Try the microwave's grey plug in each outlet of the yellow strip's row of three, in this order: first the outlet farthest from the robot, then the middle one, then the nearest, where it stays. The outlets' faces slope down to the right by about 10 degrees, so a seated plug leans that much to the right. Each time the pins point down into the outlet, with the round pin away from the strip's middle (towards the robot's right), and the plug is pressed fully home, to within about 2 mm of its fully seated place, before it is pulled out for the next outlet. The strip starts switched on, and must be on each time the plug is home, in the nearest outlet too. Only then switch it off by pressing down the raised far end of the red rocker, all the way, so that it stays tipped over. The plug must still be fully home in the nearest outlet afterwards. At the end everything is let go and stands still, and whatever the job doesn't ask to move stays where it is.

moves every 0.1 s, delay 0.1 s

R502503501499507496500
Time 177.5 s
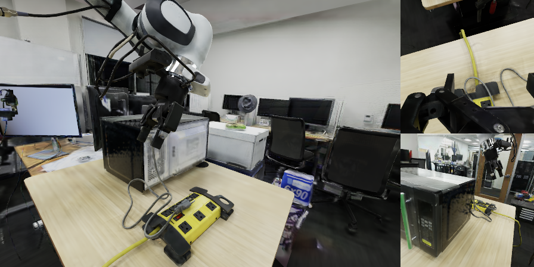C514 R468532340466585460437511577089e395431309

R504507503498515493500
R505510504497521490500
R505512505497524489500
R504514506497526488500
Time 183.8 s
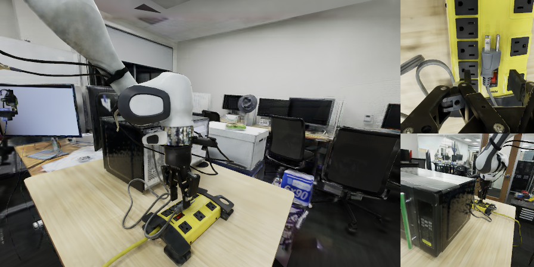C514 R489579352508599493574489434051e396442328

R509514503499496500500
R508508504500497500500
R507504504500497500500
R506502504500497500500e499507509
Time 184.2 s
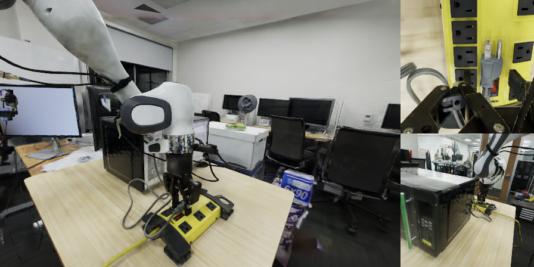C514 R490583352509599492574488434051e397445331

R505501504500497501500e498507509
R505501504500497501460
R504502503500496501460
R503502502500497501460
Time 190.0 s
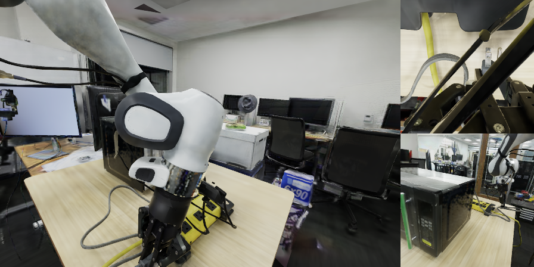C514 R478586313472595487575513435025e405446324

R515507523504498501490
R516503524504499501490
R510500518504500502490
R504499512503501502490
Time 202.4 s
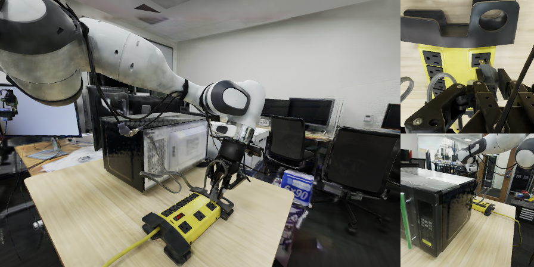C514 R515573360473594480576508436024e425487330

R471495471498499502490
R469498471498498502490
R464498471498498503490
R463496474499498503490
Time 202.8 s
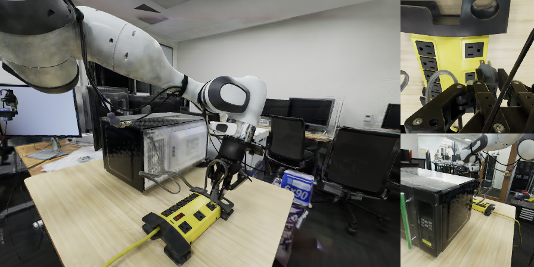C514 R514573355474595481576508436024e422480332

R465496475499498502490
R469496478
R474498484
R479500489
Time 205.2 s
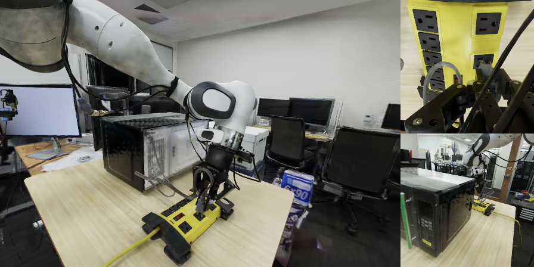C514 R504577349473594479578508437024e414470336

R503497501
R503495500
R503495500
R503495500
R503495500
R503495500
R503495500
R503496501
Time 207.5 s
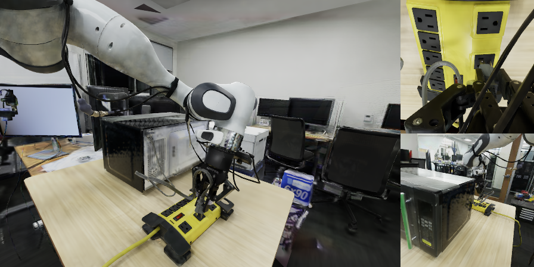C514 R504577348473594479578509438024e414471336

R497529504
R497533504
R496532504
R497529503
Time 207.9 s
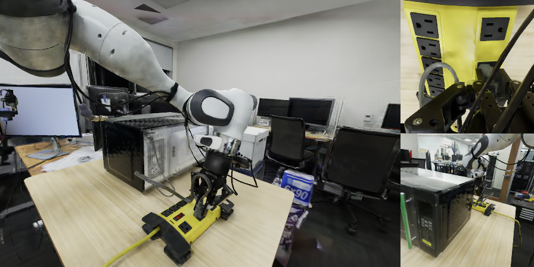C514 R503581349472594478578509438024e415473337

R497530503
R499515501
R501500500
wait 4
R502488498
R504475497
R505465496
R506456495
R504460493
R499471492
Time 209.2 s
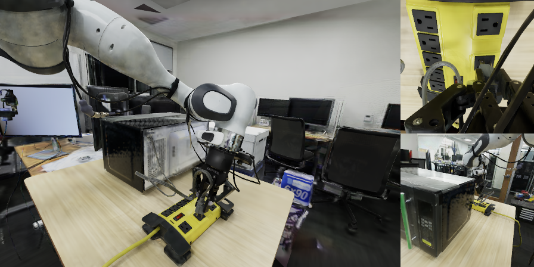C514 R505576348473594480577509437024e415471336

R484486482
R473496474498498502490
R472499473497497502490
R471500474497496501490
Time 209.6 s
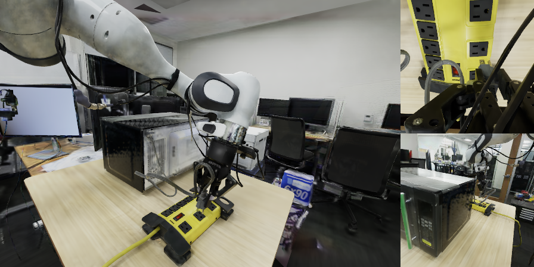C514 R504572345472594481576510435024e413467335

R473499477498496500490
R474498479498496500490
R477496482499496500490
R482498488499496500490
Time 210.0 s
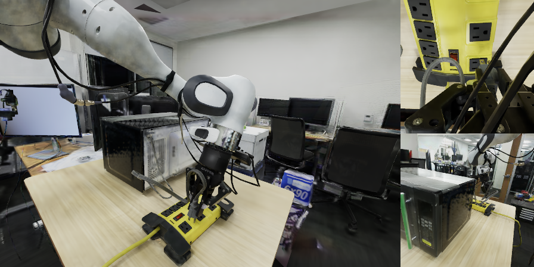C514 R499574339471594480576509436024e411463335

R486500493499496499490
R490499495499496499490
R491501497499497499490
R492501498499497500490
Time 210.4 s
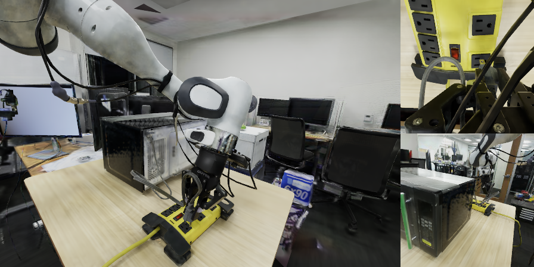C514 R497575338471593479576510436024e409462336

R493502498499497500490
R494503499499497499490
R494505499499497499490
R495506499499497499490
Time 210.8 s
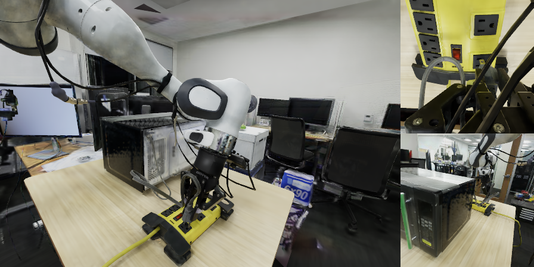C514 R496576338471593479576510436024e409462336

R495505498499497499490
R496503498499497499490
R496503498499497499490
R496503498499497499490
R496503498499497499490
R496503498499497499490
R496503498499497499490
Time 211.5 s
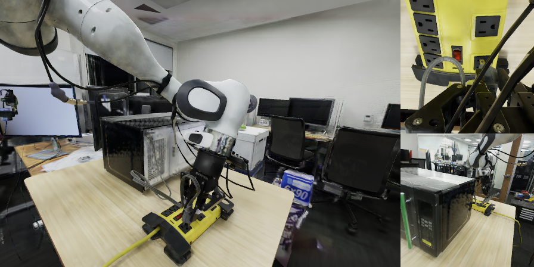C514 R496576339471593479577510436024e409462336

R496503498
R496503498
R496503498
R496503498
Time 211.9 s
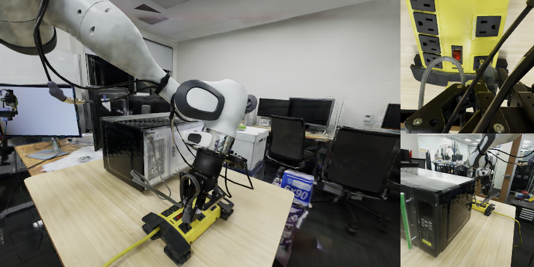C514 R496576339473594478578508438024e408462336

R496503498
R496502498
R501496499
R505489501
R506485500
R506480500
R502482498
R498485497
R494488496
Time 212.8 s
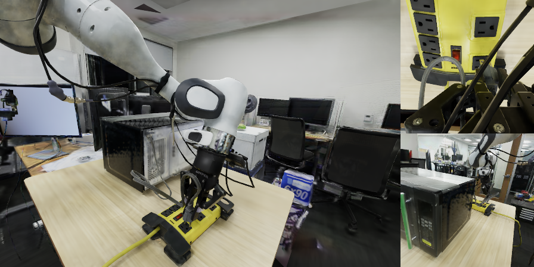C514 R497575339473594478578508438024e408461336

R493490496
R494493496
R497495497
R499497497
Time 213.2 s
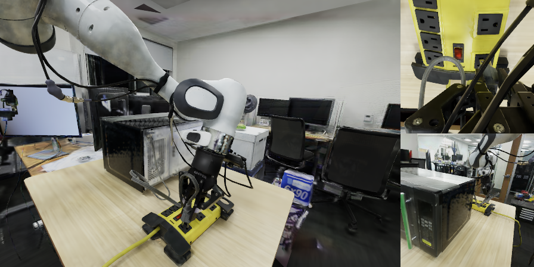C514 R495576338472594478578508438024e408461336

R500497498
R501496499
R501496500
R502495500
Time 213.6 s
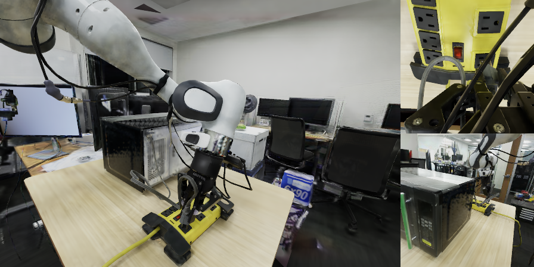C514 R495577338473594478578508438024e407461337

R502495500
R502495500
R502495500
R502495500
R502495500
R502495500
R502495500
R501495500
R500496499
R499498499
hold
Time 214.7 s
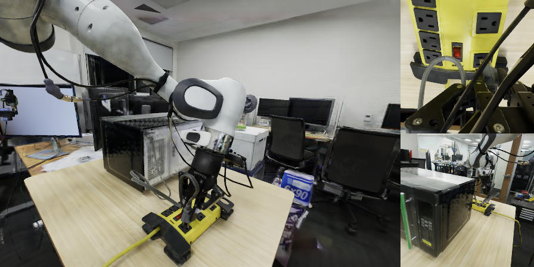C514 R496576338473594478578508438024e407461336

hold
hold
hold
hold
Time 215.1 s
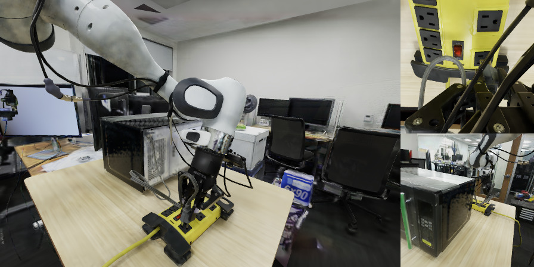C514 R495575338473594478578508438024e407460336

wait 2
R500503500
R500506500
R500507501
R500507501
R500507501
R500507501
R500507501
R500507501
R501505500
R502503501
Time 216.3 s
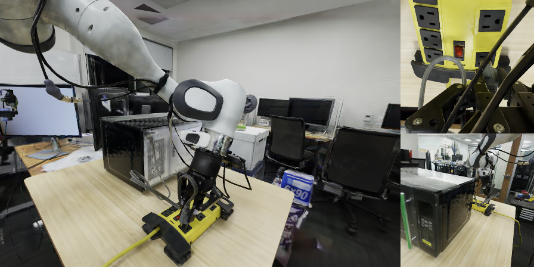C514 R494576338472593478578509438024e408461336

R503501501
R503500502
R503500502
R502500502
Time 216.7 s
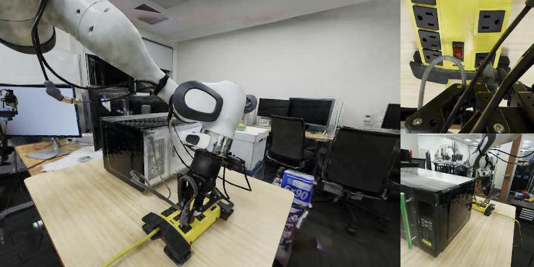C514 R495577338472593477578509438024e408461337

hold
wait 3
R499503502
R499505503
R497513503
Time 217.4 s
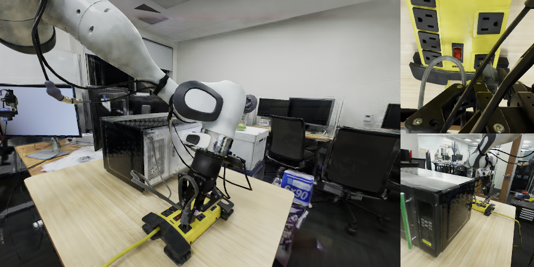C514 R495577338472593477578508439024e408461337

R497520502
R496528503
R495532503
R496530503
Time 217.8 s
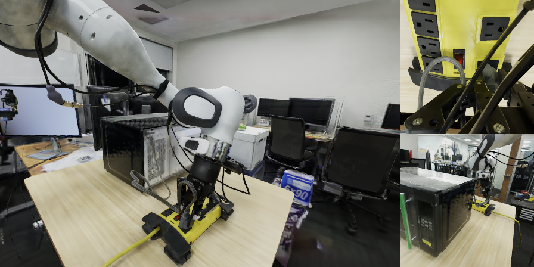C514 R494581338472593477578509439024e408463337

R496528503
R496529503
R498515501
R500501500
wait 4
R500502500500501500540
R500502500500501500540
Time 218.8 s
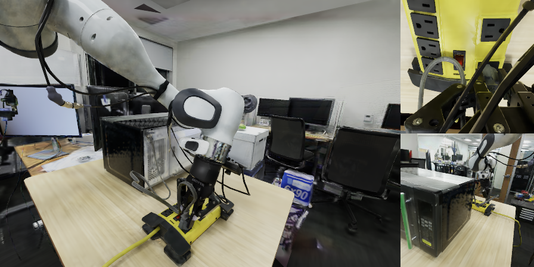C514 R494581338472593477578509439024e408463337

R501503502500501500540
R503504505500501500532
R502504505500500500522
R503504506500500500512
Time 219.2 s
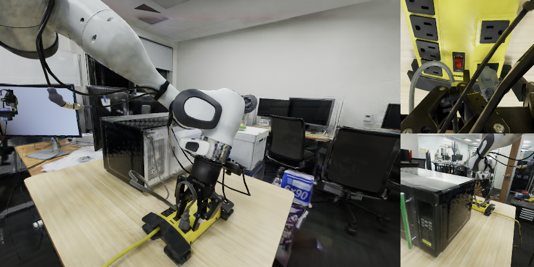C514 R495582339472593478578509438058e409464337

R503504507
R503503506
R502502504
R500502502
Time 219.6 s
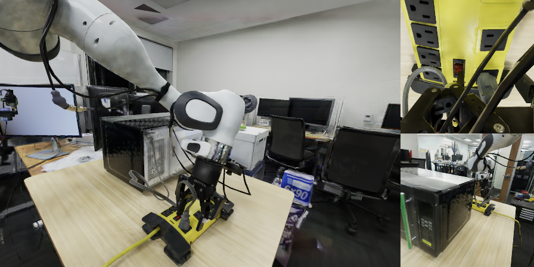C514 R496583340473594478579509439066e409465338

R499501502
R499500502
R499500502
R498499501
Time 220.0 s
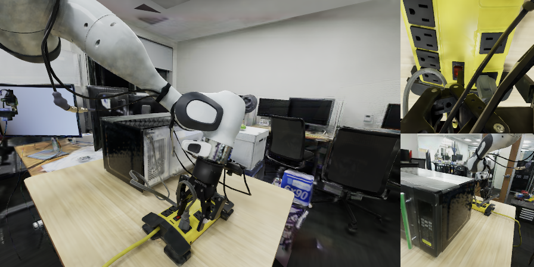C514 R496583340473594478579508439066e410466338

R498499500
R498499500
R498499500
hold
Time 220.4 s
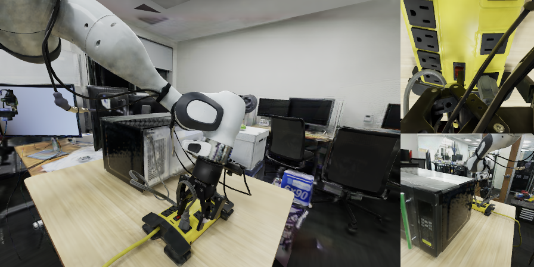C514 R496583341472593478578509438066e410466338

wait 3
R500503500
R500506500
R500510500
R500512500
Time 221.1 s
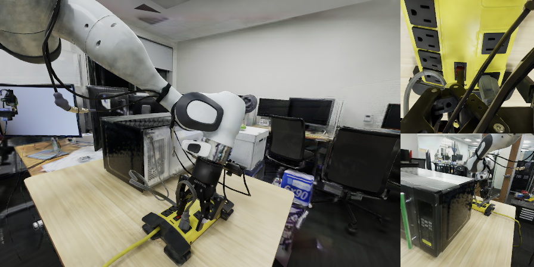C514 R495583341472593478578509438066e410466338

R502514500
R502515500
R502514500
R503514500
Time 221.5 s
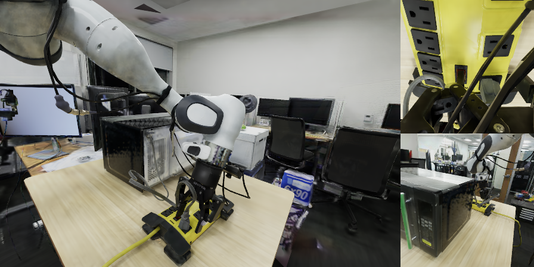C514 R495585341471593478578510438066e410467338

R503501500
R503488500
R506471504
R509455507
R512441511
R514434514
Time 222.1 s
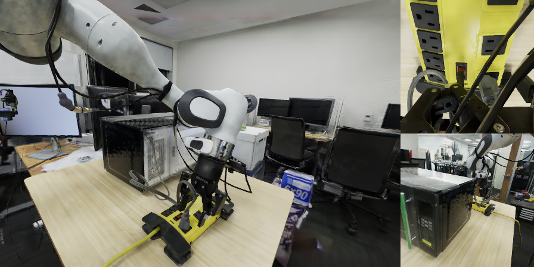C514 R497579343471593479578510438066e410466337

R514437513
R514444511
R510463504
R506479498497499499500
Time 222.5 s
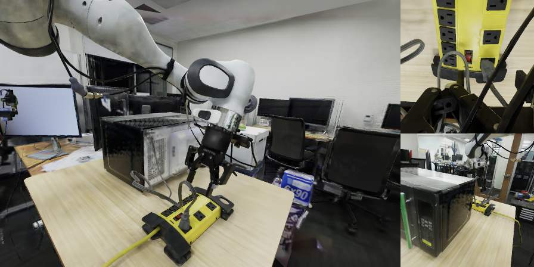C514 R501562349471594481578511438066e410462335

R503491494497499499500
R500496492497499499500
R500497493497499499500
R500497493497499499500
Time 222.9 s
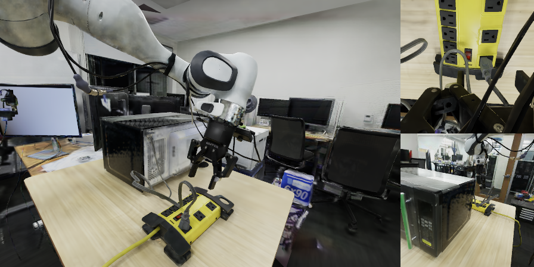C514 R502559349471594481578511438066e411462334

R499497495
R499498497
R498498499
R498498500
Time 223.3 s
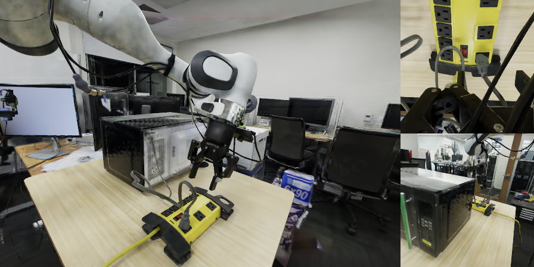C514 R503559348472593478578509438066e411462334

R498498501
R498499501
R498500501
R498500500
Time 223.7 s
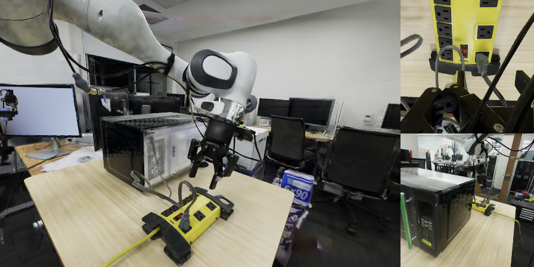C514 R502558348472594478578509438066e411462334

hold
hold
hold
hold
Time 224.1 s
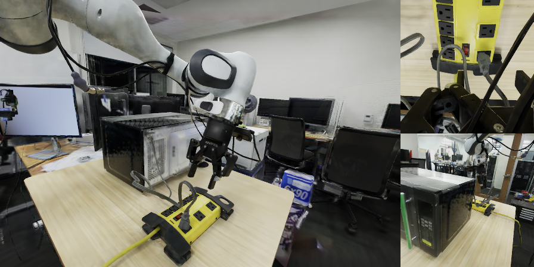C514 R502558348472593478578509438066e410461334

hold
hold
hold
hold
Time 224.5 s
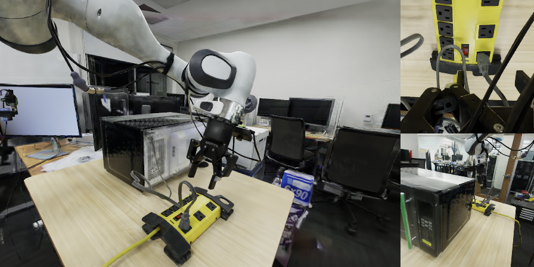C514 R502558348472594478578509438066e410461334

hold
hold
hold
hold
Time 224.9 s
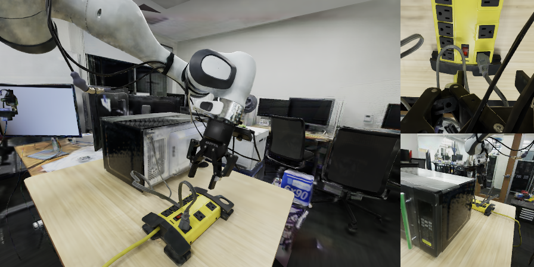C514 R502558348472594478578509438066e410461334

hold
hold
hold
hold
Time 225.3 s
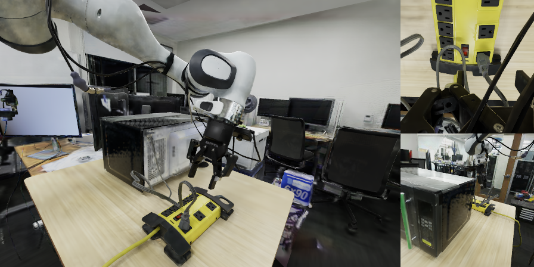C514 R502558348472594478578509438066e410461334

hold
hold
hold
hold
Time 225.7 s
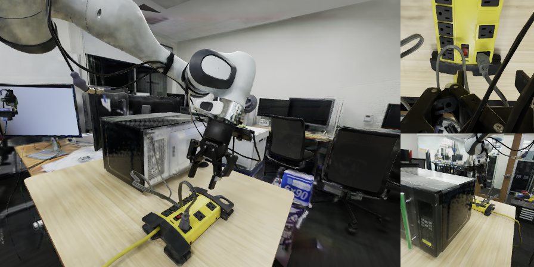C514 R502558348472594478578509438066e410461334

done
